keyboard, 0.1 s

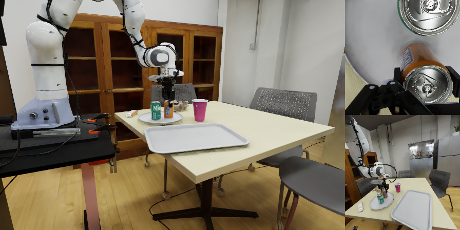R -24 233 1153, 1 100 0, -42 0 91, 59. Camera 317, 0 25 97, 100 0 0

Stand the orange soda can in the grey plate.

> z28
